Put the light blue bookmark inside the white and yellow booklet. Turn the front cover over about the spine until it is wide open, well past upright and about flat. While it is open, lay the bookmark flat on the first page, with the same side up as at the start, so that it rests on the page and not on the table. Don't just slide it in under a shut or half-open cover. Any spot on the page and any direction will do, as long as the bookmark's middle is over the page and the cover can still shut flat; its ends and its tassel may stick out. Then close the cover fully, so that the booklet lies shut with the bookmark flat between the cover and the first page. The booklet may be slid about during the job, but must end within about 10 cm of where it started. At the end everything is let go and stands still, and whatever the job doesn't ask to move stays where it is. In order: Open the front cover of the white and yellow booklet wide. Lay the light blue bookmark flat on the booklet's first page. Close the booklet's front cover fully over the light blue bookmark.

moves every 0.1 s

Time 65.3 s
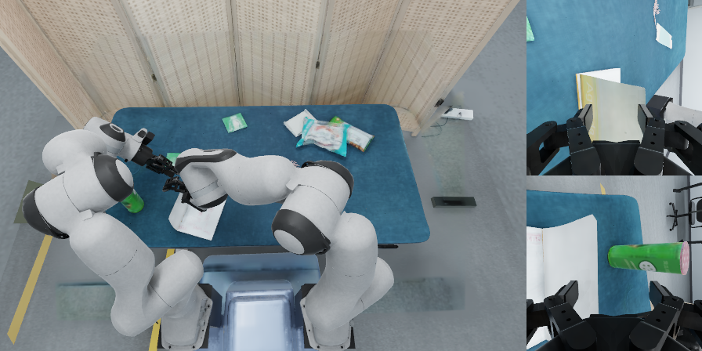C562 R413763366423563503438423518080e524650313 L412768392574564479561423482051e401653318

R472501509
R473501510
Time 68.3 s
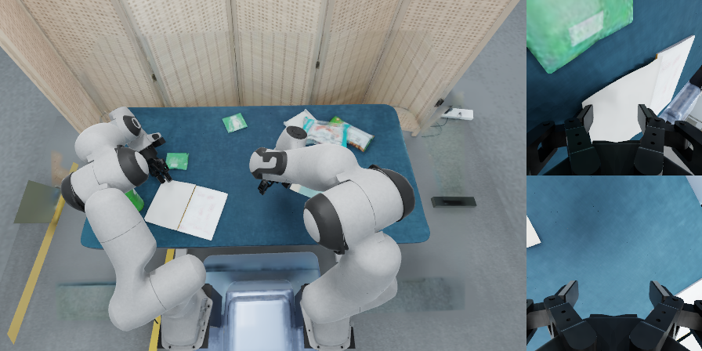C562 R505782383477597488435476428080e545642308 L395796398547567443571433480051e395683343

R536507503503492494500
R535507503503492495500
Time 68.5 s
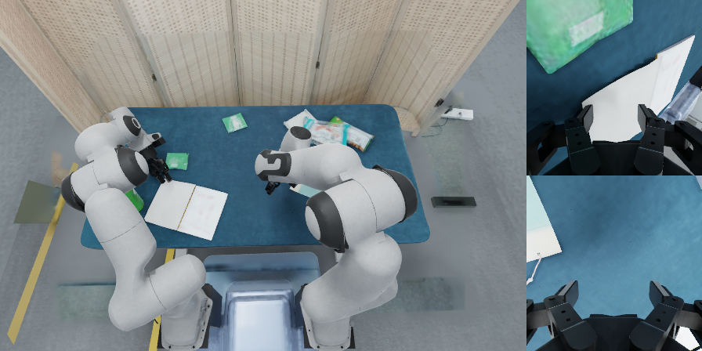C562 R512783384482598489438480424080e546642309 L395796398547567443571433480051e395683343

R535508503503492495500
R535509504504492495500
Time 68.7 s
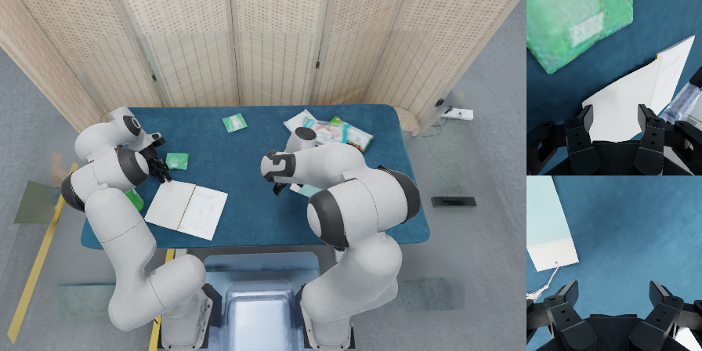C562 R519785386486599491442484420080e547642309 L395796398547567443571433479051e395683343

R532510504503493495500
R531511503503493496500
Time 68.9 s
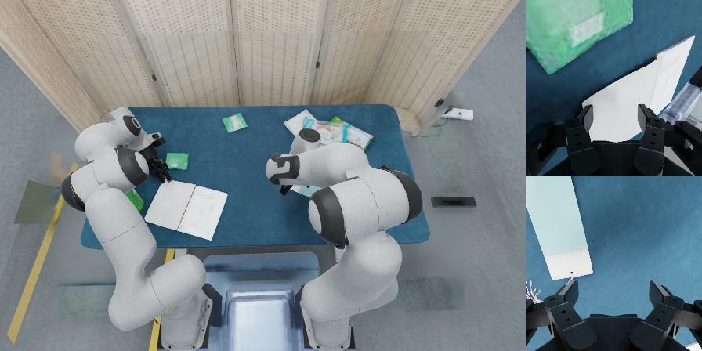C562 R526787386489599493446488417080e548642310 L395796398547567443571433479051e395683343

R533513504503493496500
R529511503502495496500
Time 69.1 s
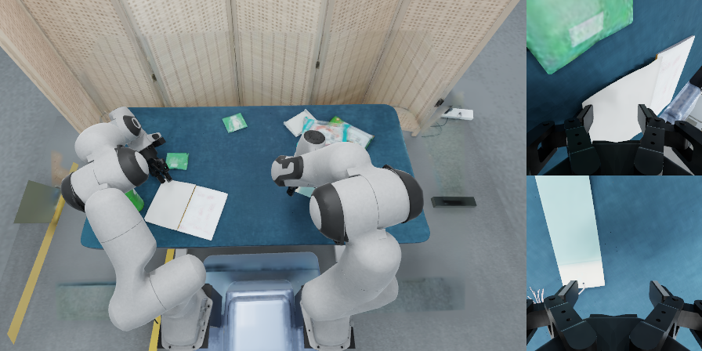C562 R533789387492600494449491414080e549643311 L395796398547567443571433479051e395683343

R529513503502495496500
R526512504502494497500
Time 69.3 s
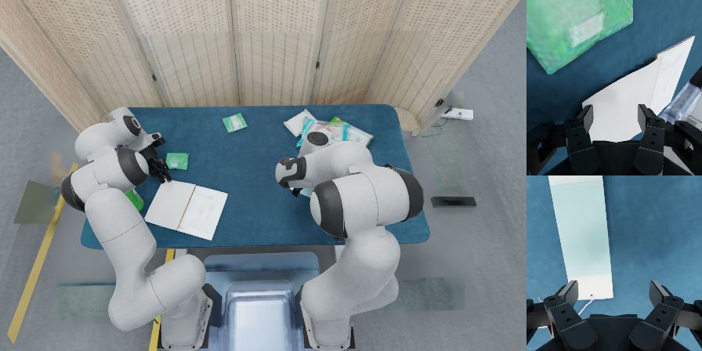C562 R538791388495600496453494412080e549644313 L395796398547567443571433479051e395683343

R527512503502495497500
R517507501501497498500
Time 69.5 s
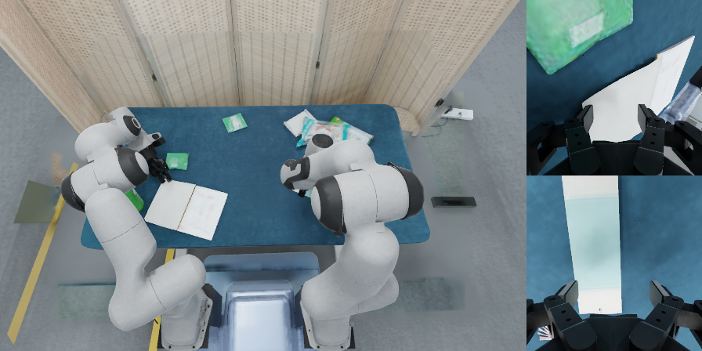C562 R543793389497600497455496411080e550644315 L395796398547567443571433479051e395683343

R511505502
R510506501501498499500
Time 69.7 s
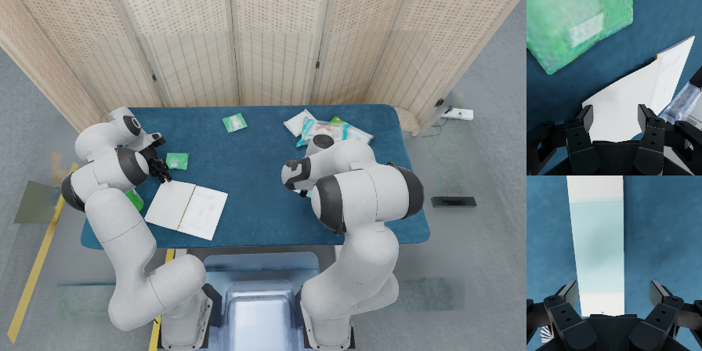C562 R544794389498600497456497410080e550645315 L395796398547567443571433479051e395683343

R515507501501497499500
R512506501
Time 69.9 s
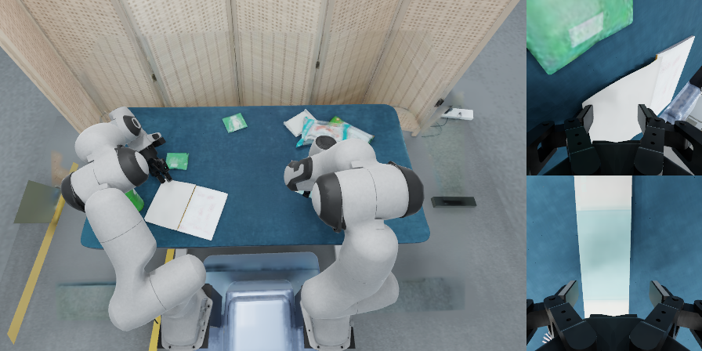C562 R547795390498600498458498409080e551645317 L395796398547567443571433479051e395683343

R508504501500499499500
R507504501500498499500
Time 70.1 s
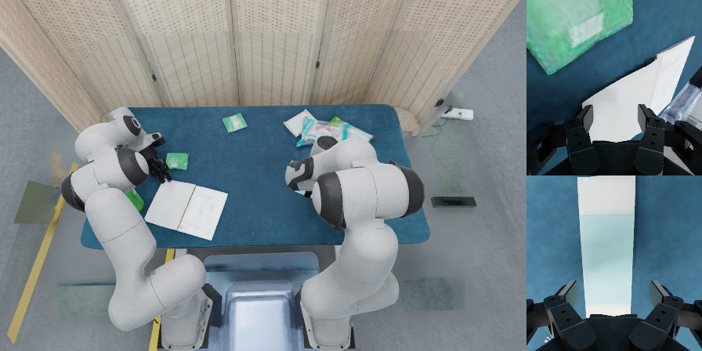C562 R549796390499600498459498409080e551646317 L395796398547567443571433479051e395683343

R508504501
R508504501501499499500
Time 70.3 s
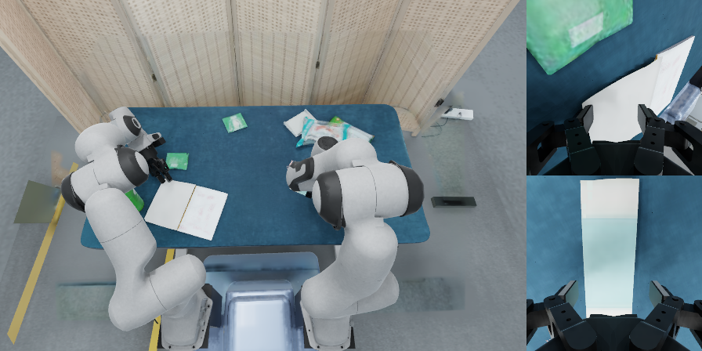C562 R550796390499600499460498409080e551646318 L395796398547567443571433479051e395683343

R509503502
R505503500
